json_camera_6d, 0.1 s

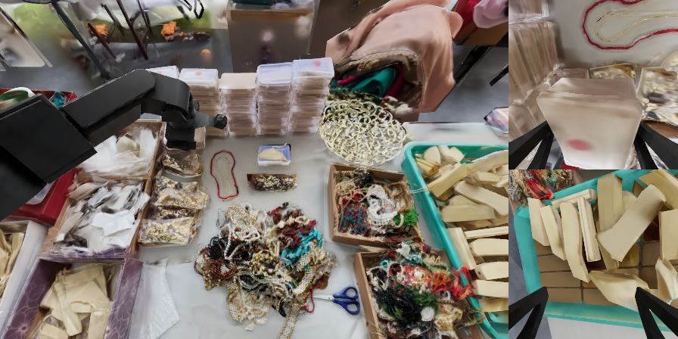R 623 56 448, -23 69 68, 14 -67 73, 90. L -182 -94 616, -12 28 95, -1 96 -28, 77. Base. Camera 648, -1 -50 -87
{"right": {"position": [0.623, 0.056, 0.448], "rotation": [-0.963, -0.265, -0.058, 0.140, -0.669, 0.730], "gripper": 0.090}, "left": {"position": [-0.182, -0.094, 0.616], "rotation": [0.993, 0.045, 0.113, -0.011, 0.960, -0.279], "gripper": 0.077}, "base": [0.000, 0.000, 0.000]}

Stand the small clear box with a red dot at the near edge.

{"right": {"position": [0.622, 0.056, 0.448], "rotation": [-0.963, -0.264, -0.058, 0.139, -0.668, 0.731], "gripper": 0.090}, "left": {"position": [-0.182, -0.093, 0.616], "rotation": [0.992, 0.044, 0.115, -0.010, 0.960, -0.280], "gripper": 0.037}, "base": [-0.004, 0.000, 0.000]}
